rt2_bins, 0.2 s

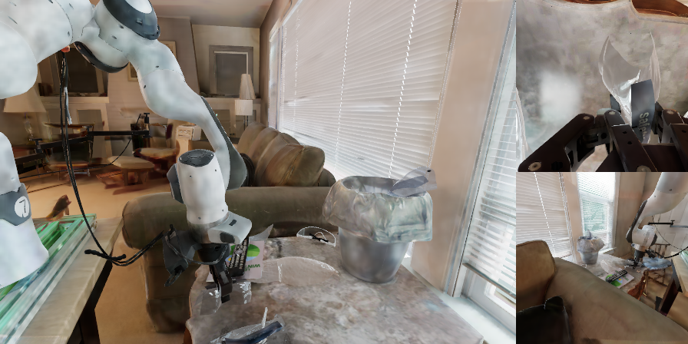R 391 40 48, 14 6 -99, -16 99 3, 29. Camera 326 -478 483, 26 93 -25, 96 -27 2

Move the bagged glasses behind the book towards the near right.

0 128 128 128 128 128 128 255
